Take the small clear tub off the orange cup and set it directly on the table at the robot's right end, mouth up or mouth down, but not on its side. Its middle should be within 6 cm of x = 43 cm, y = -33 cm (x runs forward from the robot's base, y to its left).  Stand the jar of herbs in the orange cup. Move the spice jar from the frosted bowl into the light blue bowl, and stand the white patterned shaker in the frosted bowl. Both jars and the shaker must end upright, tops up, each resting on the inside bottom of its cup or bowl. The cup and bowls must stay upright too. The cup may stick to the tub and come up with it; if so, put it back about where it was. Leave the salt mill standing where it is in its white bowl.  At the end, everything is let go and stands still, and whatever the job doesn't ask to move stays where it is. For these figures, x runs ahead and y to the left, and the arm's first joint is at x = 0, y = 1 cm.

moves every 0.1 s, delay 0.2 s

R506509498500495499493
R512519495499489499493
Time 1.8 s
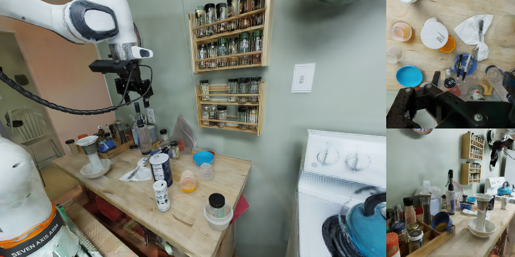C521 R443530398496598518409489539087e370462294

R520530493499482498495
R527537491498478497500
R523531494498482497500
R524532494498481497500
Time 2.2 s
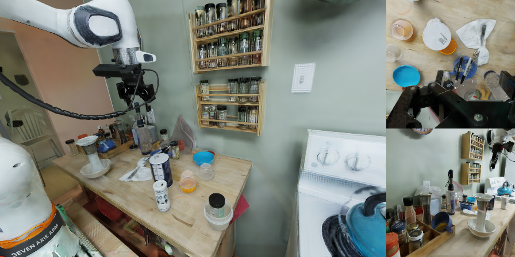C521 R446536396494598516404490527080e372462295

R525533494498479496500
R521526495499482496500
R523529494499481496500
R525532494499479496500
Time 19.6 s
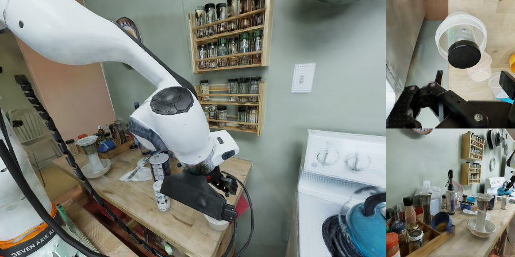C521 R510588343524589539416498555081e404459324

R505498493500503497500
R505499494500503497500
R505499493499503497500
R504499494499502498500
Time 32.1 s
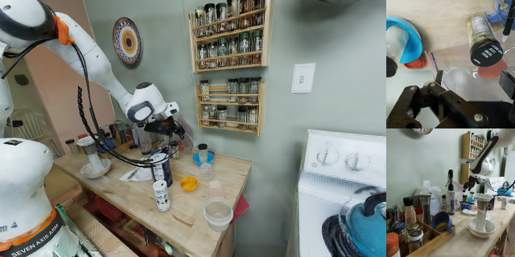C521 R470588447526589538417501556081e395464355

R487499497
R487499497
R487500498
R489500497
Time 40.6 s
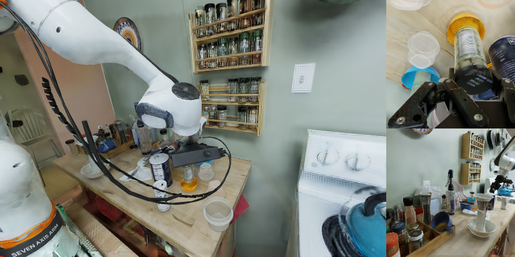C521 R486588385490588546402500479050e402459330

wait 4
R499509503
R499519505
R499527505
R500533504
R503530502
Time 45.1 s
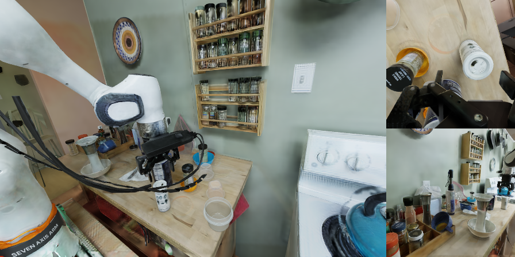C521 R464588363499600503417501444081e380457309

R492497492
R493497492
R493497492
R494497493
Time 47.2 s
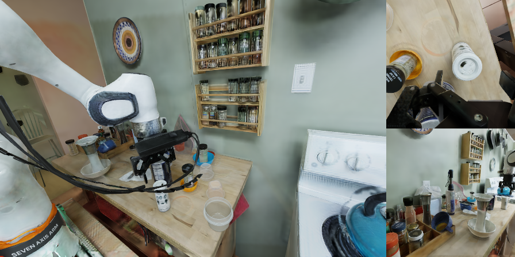C521 R461587360500600500417500445081e377458305

hold
R502499501
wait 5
R500514501
R501528500
R501540500
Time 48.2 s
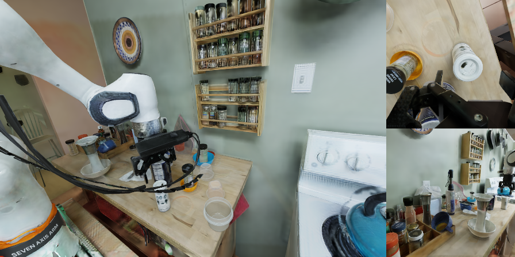C521 R462587360500600500416500445081e379458307

R498548500
R497543501
R496535501
R497522502
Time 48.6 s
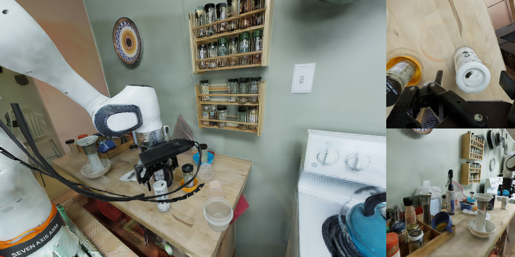C521 R463598360501600499416500445081e385457313

R497512503
R496505504502500501492
R497501504503500500492
R497500504503500500490
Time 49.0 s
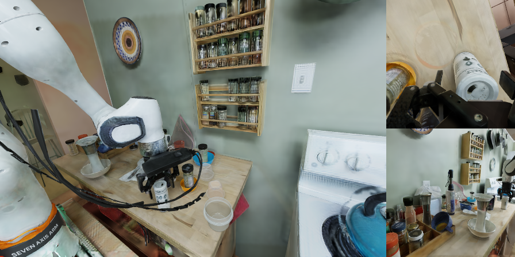C521 R463603359500600498417499445079e391456318

R497500504
R496500503502500501490
R496500502502500501495
R496500501501500500460
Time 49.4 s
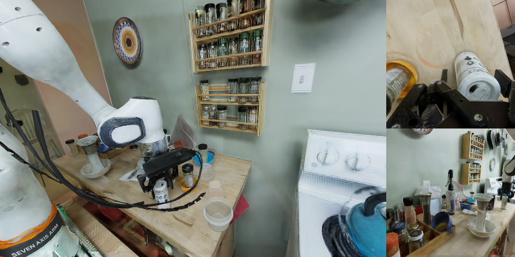C521 R463603360500600499417500445068e391457318

R497500500501500500460
R498500500500500500460
R498499500500500500460
R499498500500500500460
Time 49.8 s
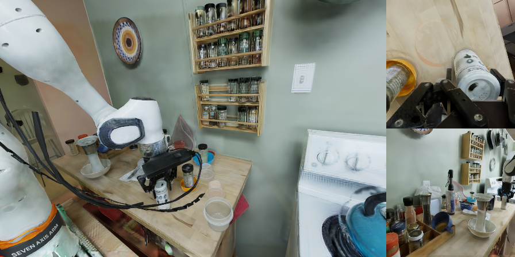C521 R462604360500600500417500444049e391457318

R499498500500500500460
R499490500500500500460
R499482500
R505465498500501500490
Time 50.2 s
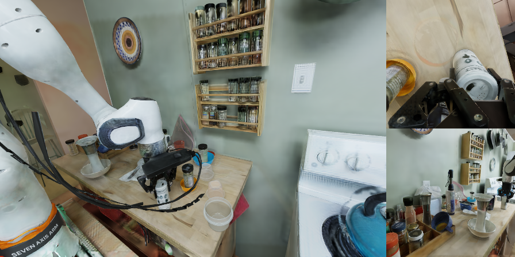C521 R462604360500600500417500444048e390457317

R511450495500503500490
R525449489499505499490
R537455483499507499490
R542465479497508499490
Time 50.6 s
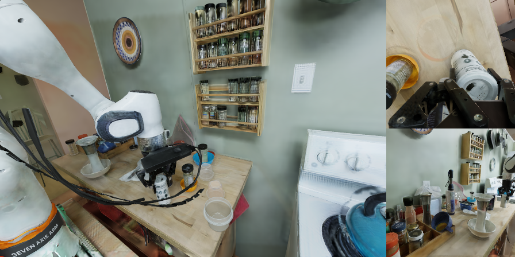C521 R464595361499600502416500446048e386457313

R546477477496509500490
R549484476496509500490
R551489476496509501490
R553492476495509502490
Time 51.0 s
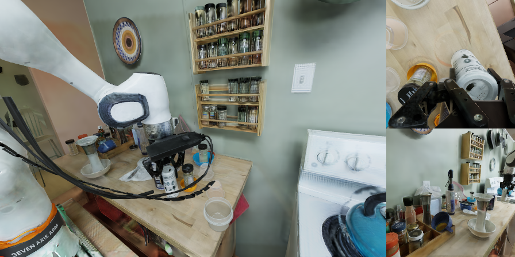C521 R475585356501600504412503453048e384457310

R554494477495509502490
R554494479495509502490
R554495479496509502490
R552495480496509503490
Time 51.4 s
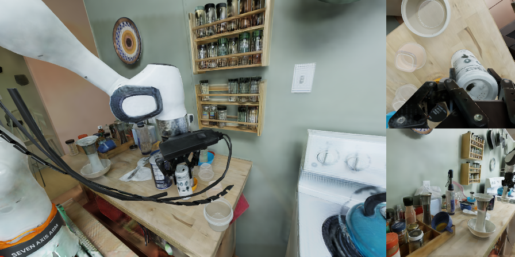C521 R488583350502600504408504462048e389457314

R548495482496508503490
R541496484496506503490
R535501487496505503490
R529504490496504503490
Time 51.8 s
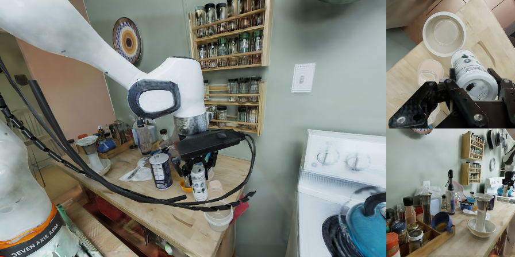C521 R500581346502600503405503470048e396457320

R525506491497504502490
R522506492497503502490
R520505493497502502490
R519505493497502502490
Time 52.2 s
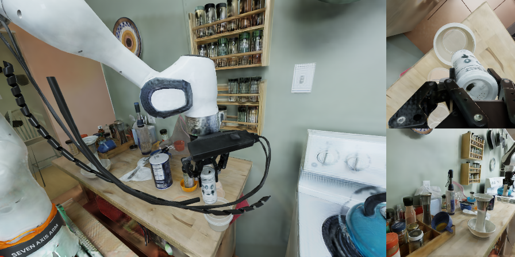C521 R505581344502600503404502474048e401458324

R518504494497502502490
R517504494498502502490
R516504494498501502490
R513503495
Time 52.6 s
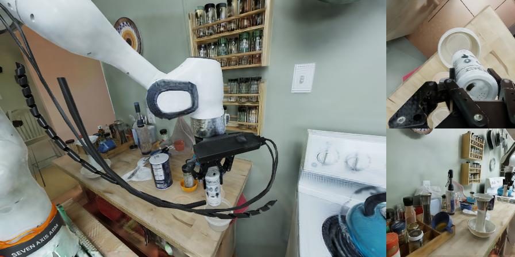C521 R508582342502600502403502476048e404459326

R510502496498501502490
R509501497
R508501498
R507501498
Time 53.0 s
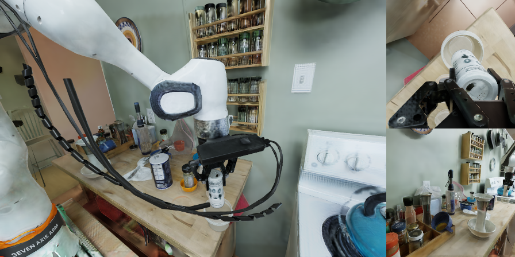C521 R510583342502600502403502476048e406459328

R506501498
R504501499
R502501500
hold
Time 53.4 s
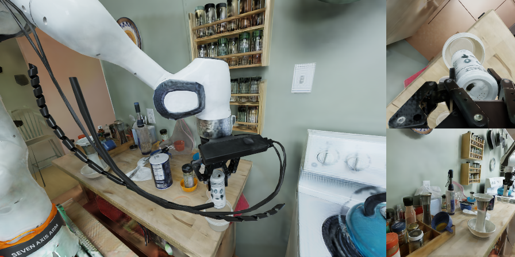C521 R511583341500600501403500477048e407460329

hold
R499499502
R499499501
hold
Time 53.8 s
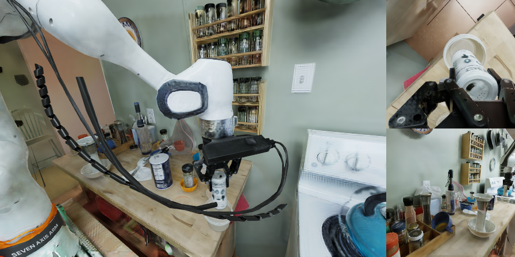C521 R512584341500600500403500477048e408460330

hold
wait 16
R496512498
R494522496
R496536496
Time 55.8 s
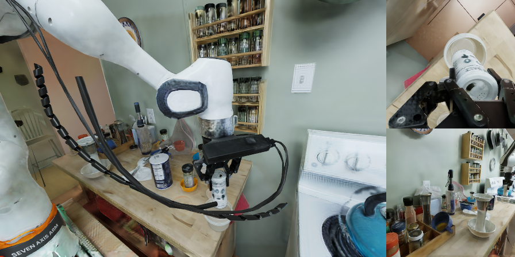C521 R511583341500600501403500477048e408460330

R500546496
R504540496
R507539496497500498490
R509537496497499498490
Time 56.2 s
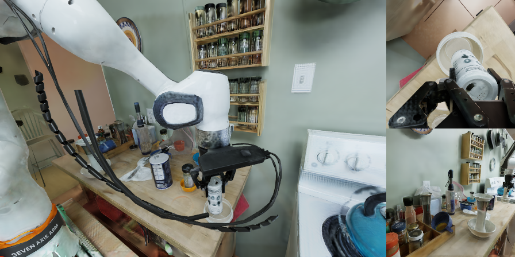C521 R508592341498600503403499477048e410461332

R510532497498499498490
R509528496
R509520495498500498490
R509513496498500498490
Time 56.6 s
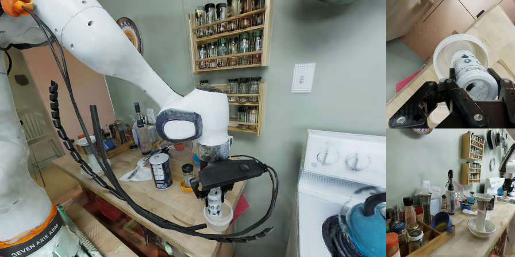C521 R508600341498600502403499476048e414463335

R509508496
R509506497
R509506497
R509506497
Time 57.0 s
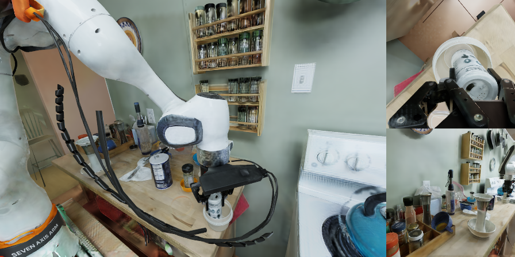C521 R508602341498600502403499476048e416464337

R507505497498500499532
R506504498498500499532
R504503499499500500532
R503501499499500500523
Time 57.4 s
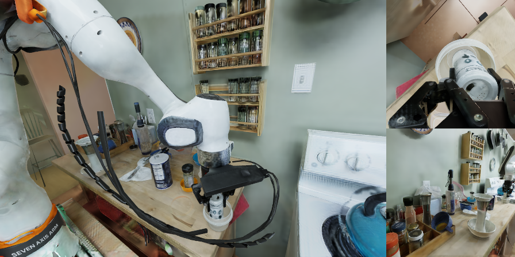C521 R510603340500600501403500476057e417465337

R501493500499500500514
R501484500
R499469500
R496455499
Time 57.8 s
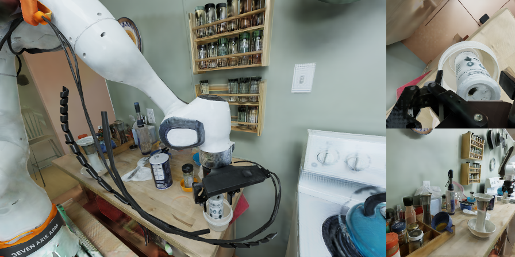C521 R511603340501600500403501476080e417465337

R493445499
R490440499
R488454499
R487471498
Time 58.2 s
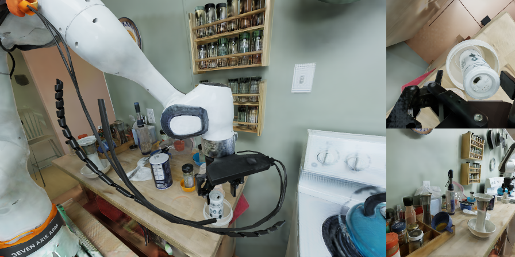C521 R514592341502600500403502475080e413463334

R486486497
R487494497499502502500
R487497497498502502500
R487497497498501502500
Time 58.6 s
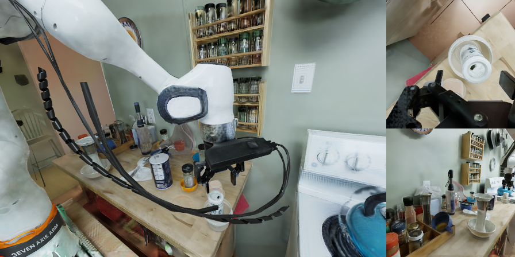C521 R514586341502600502403502475080e409461330

R488496498
R491496499
R494496500
R497497500
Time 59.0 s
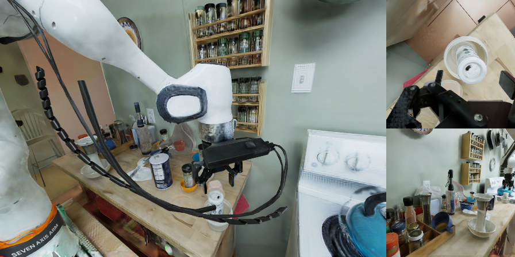C521 R511585340500600499403500476080e408460330

hold
hold
hold
R501502500
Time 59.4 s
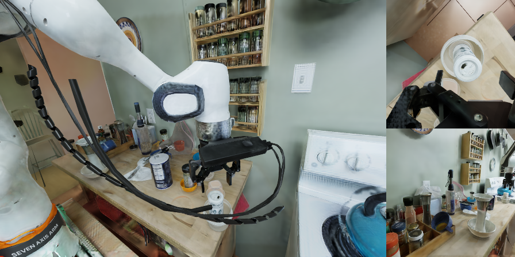C521 R510584340500600500403500476080e407460329

R502502500
R502501500
R502501500
R502501500
R502501500
R502501500
R502501500
R502501500
R502501500
R502501500
R502501500
R502501500
R502501500
R502500500
R502500500
R502499500
hold
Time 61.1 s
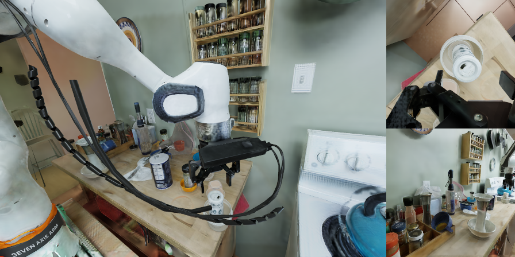C521 R510585340500600500403500476080e407460329

hold
hold
hold
hold
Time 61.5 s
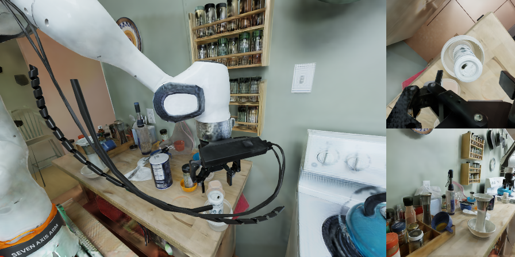C521 R510585340500600500403500476080e407460329

done
